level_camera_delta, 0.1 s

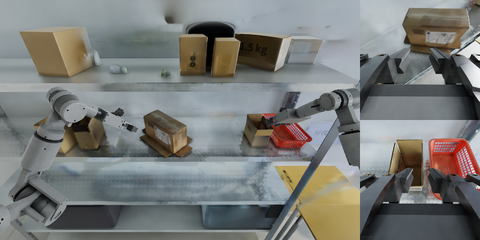R 472 506 718, 0 73 68, 100 0 0, 32. L -230 469 645, 32 74 59, 83 8 -55, 40. Base. Camera 652, 0 55 83, 100 0 0

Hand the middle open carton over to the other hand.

R500500500500500500501 L400497540499461496501 B500500500
